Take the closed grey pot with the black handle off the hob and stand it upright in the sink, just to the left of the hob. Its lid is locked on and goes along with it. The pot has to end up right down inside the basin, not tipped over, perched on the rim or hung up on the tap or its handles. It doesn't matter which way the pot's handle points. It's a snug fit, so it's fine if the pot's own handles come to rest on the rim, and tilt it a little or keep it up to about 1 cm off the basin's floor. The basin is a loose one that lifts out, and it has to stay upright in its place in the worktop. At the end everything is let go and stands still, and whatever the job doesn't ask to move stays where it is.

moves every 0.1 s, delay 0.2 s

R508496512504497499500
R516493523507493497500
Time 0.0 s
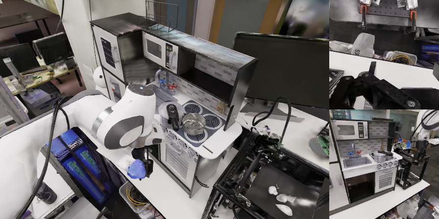C543 R469654332482598489415491553088e408582247

R524489534511490496500
R528486541512488496500
R529484543512488497500
R530484545513488498500
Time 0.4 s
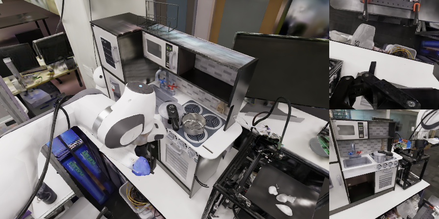C543 R473653337487599495412491546088e409581248

R529484546513488498500
R529484546513488498500
R529484546513488498500
R529484547513487498500
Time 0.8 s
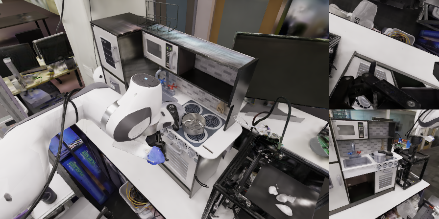C543 R482650348492599506406490534088e413580251

R529484546513487498500
R529485546513487497500
R530486547514488497500
R529487546514488497500
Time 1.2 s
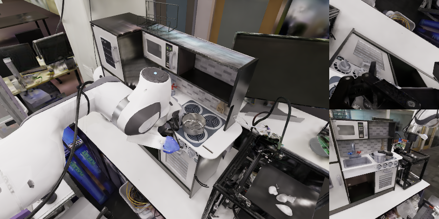C543 R490646360494598518402491520088e418578256

R529488546514488497500
R530489546513488497500
R530490546513488497500
R529492544512488497500
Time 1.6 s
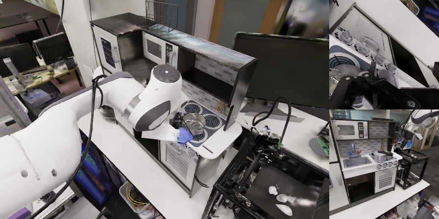C543 R498643372495595531400493506088e423577262

R527494540511489497500
R524494535510491497500
R520494531508493498500
R516493525507495498500
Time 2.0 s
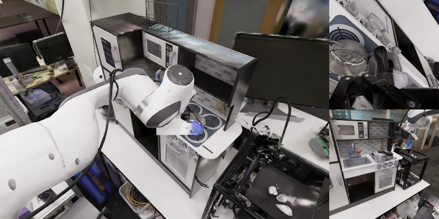C543 R505642383494591541400496494088e428577269

R513493522506495498500
R511493519506496499500
R510494517505497499500
R510494515505497499500
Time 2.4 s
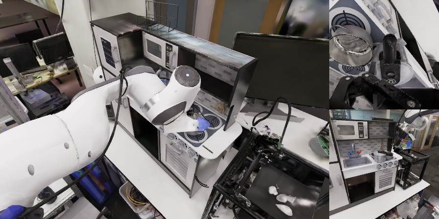C543 R509642389493589545401499488088e430577274

R510495515505497499500
R510495515505497499500
R509495514504498499500
R507495511503499500500
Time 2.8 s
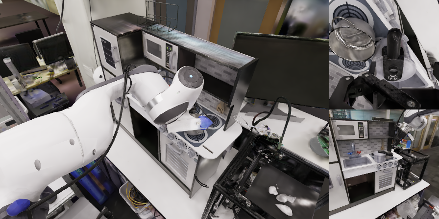C543 R511642391493587548401500485088e432577276

R505495510
R504495508
R504494507
R504494507
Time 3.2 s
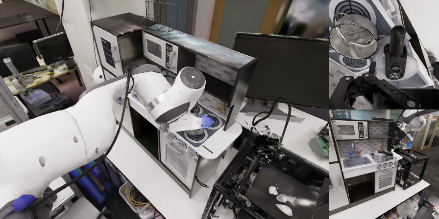C543 R512642393493587549401501484088e432577277

R504496506
R502498504
R501500502
hold
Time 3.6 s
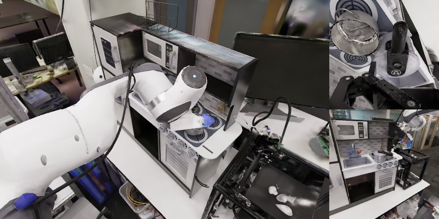C543 R513641394492586551401501484088e433577278

hold
hold
hold
hold
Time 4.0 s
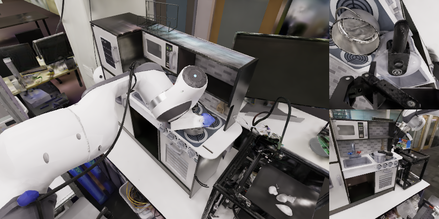C543 R513641395492586551401501483088e433577279

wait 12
R499509500
R500518501500499500500
R500531503500499500489
R501539504500499499489
R504537505500500499489
R504535507500501498492
R503529508500501498493
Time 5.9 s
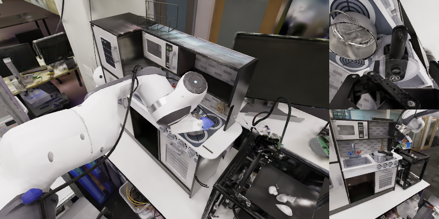C543 R512647395490586550402500481077e433578279

R503525508500501498493
R502522508
R502518507
R503517506
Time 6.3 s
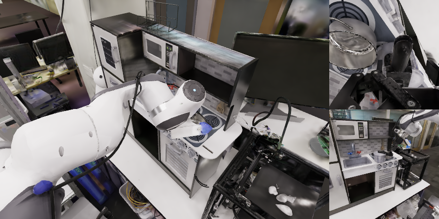C543 R512654396490586550402500481070e434578282

R503516506
R502516506
R502517506
R502515505
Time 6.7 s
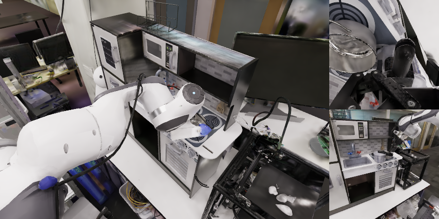C543 R512657397490586550402500481070e435578283

R502512505
R502510504
R502508504
R502507503
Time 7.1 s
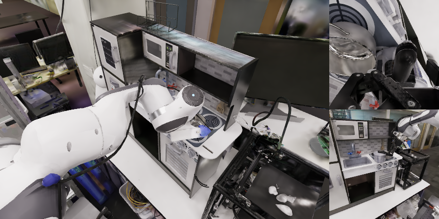C543 R512660397490586550402500481070e435578284

R502507503
R502507503
R501505502
R501503502
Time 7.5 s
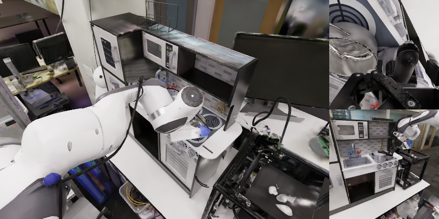C543 R513660398491586550402501482070e435578284

hold
hold
hold
R500498499
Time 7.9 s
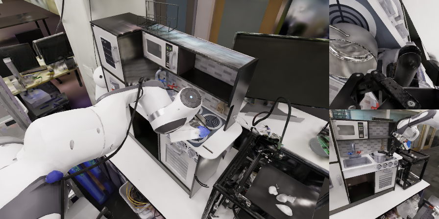C543 R513662398492586550402501482070e435578285

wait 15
R499499500500500500460
R499500499500500500460
R499500499500500500460
R499500499500500500460
R499501499500500500461
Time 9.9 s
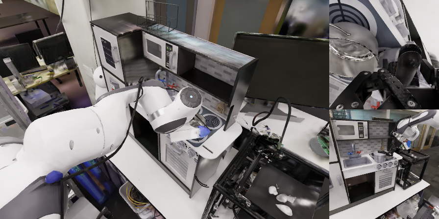C543 R513661398492586550402502482047e435578285

R499501499500500500469
R499501499500500500469
R499501499500500500469
hold
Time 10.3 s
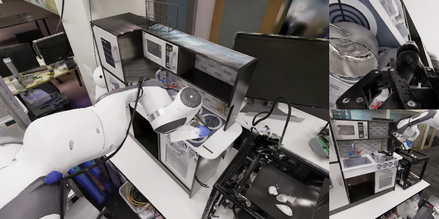C543 R513661398492586551402502482031e435578285

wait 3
R499496500
R499490500
R498484501
R497479502
R498479502
R499481502
R502485501
R503489501
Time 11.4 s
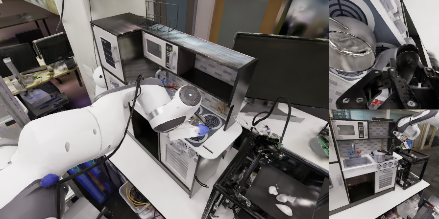C543 R511658399491585552402502481031e435578283

R504492502
R505493502
R505493502
R505493502
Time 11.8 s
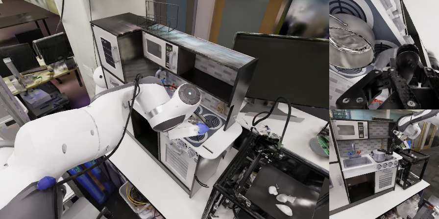C543 R511657399491585552402502481031e434578282

R504494502
R504496502
R503499502
R502502502
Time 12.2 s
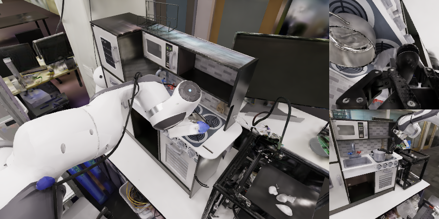C543 R511655399492586551402502482031e434578282

R502503501
R502504501
R502504501
R502503502
R502503502
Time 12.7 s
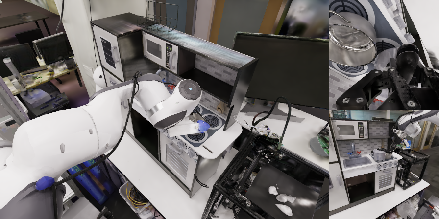C543 R512654399492586551402501482031e434578282

R502501502
R502500501
R501499501
hold
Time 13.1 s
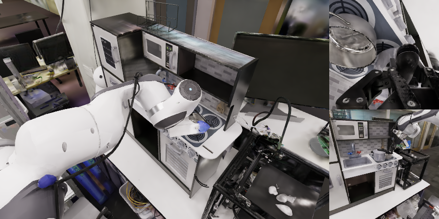C543 R512655399492586550402501482031e434578283

hold
hold
hold
hold
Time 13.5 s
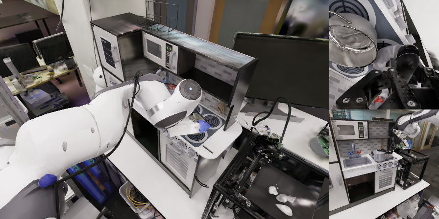C543 R512655399492586550402501482031e435578283

hold
R500500500502500501490
R499499501504500501490
R498499502508500502490
R497498503511500502490
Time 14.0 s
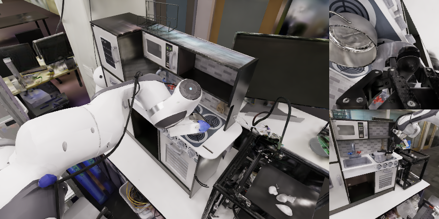C543 R512655399492586550402501482031e435578283

R497499502512500502490
R495500500512500502490
R494499498510500502490
R493498497509499501490
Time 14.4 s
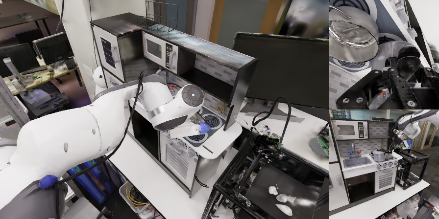C543 R513654401491581557402501483031e435578283

R492497496507499501490
R492496496505500501490
R492496495504500501490
R492496495504500500490
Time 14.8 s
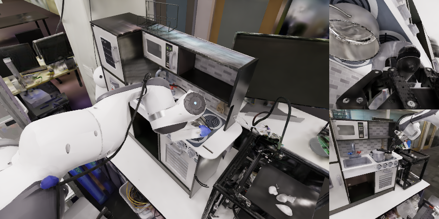C543 R513655402490578562402501482031e435578283

R492496495504500500490
R492496495503500500490
R492496496
R493496498
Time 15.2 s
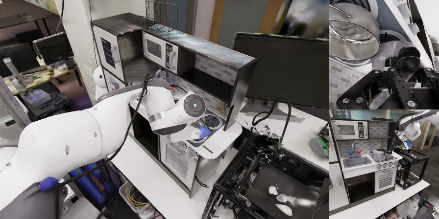C543 R513655401490577563402501483031e434578282

R496498500
hold
R501501502
R503502502
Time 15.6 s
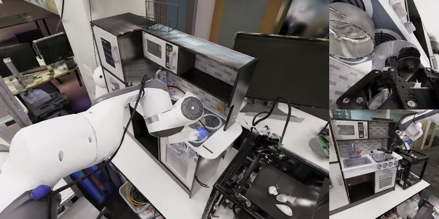C543 R510654400490576565402501482031e433577279

R503501502
R503501501
R503501502
R503501502
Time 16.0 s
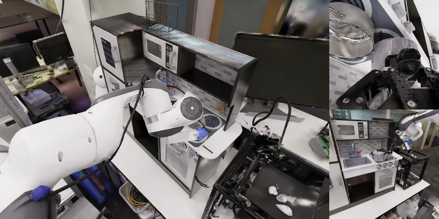C543 R510654400490576565402501482031e433577279

R502501502
R502501502
R502501502
R502501502
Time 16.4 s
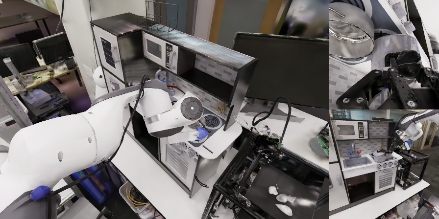C543 R510654400490576565402502483031e433577279

R502501502
R502501502
R502501502
R502502502
R502502501
R502502501
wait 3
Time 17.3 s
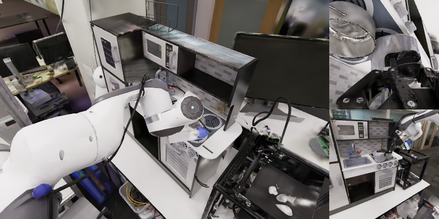C543 R511654401490576565402502483030e433578280

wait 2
R499505497
R500510496
R500515495
R499520494
R498519494
R497518494
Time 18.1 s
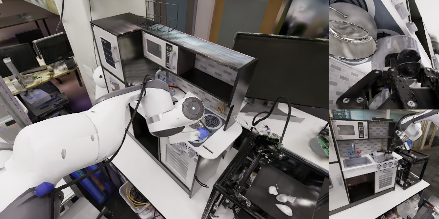C543 R512655401490576565402502483030e434578281

R497516494
R496514494
R496513494
R496511495500500500514
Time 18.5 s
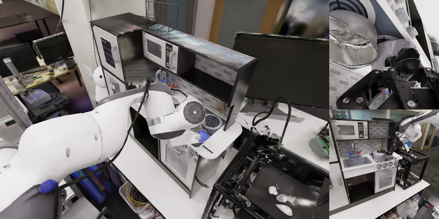C543 R512658400489576564402501482030e434578282

R496509496500500500509
R496509496500500500509
R496508496500500500505
R496506496
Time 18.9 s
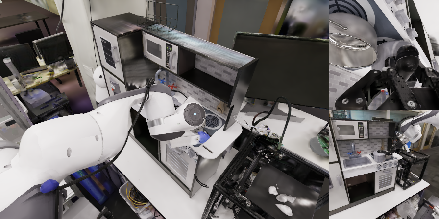C543 R512659400489576565402501482037e435578282

R497503497
R497500497
R497498498
R497497499
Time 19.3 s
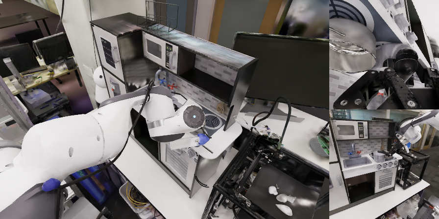C543 R512662399489576564402501482039e435578282

R497496499
R497496499
R497496499
R497497498496500499500
R498499498492500498500
R499502498486500498500
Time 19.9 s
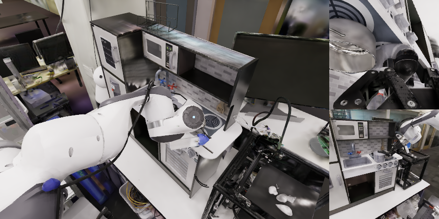C543 R512662399489576564402501482039e435578282

R500504499482501497500
R502506501480501497500
R503508502479501498500
R506510503482501499500
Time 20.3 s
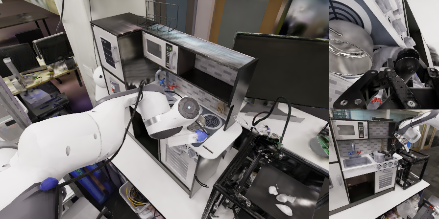C543 R510662398492583556402503482039e434578282

R510512504484501499500
R512513504488501499500
R513512504490501499500
R512510504492501499500
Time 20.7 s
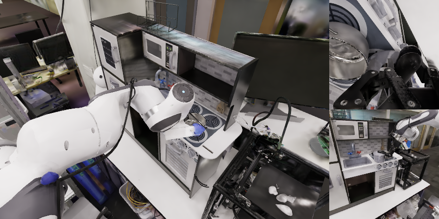C543 R508662398493589545402502481039e434578284

R511508503493502500500
R510506502494502500500
R510506502494502500500
R510505503495501500500
